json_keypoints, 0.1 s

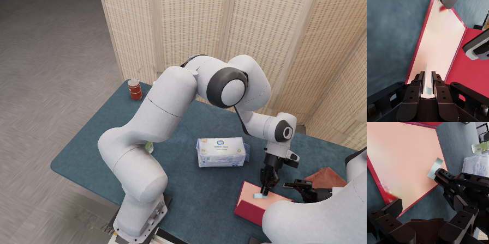R 274 -261 42, -3 80 -59, 29 58 77, 85. L 258 -173 28, -78 -7 -63, -58 -33 75, 13. Camera -196 -14 892, 57 28 -77, 44 -90 0
{"right": {"points": [277.4, -357.0, 113.3, 258.5, -290.6, 2.0, 288.7, -230.4, 82.2]}, "left": {"points": [350.7, -164.6, 103.8, 248.1, -178.1, 40.7, 267.1, -167.0, 16.1]}}

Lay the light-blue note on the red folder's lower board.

{"right": {"points": [277.0, -356.8, 113.2, 258.1, -290.3, 2.0, 288.3, -230.1, 82.2]}, "left": {"points": [366.5, -155.3, 106.2, 264.2, -168.9, 42.8, 283.1, -157.6, 18.4]}}
